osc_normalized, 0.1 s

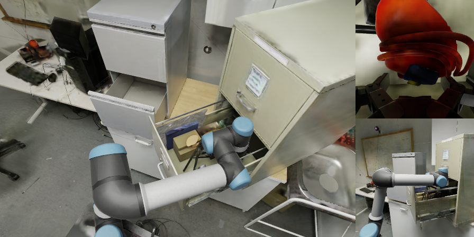R 511 -392 227, 2 -10 -99, 74 -67 8, 85. Camera 19 -301 1102, 57 23 -79, 39 -92 1

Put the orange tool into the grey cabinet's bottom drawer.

[-0.004, -0.002, -0.007, 0.000, 0.000, 0.000, -0.05]
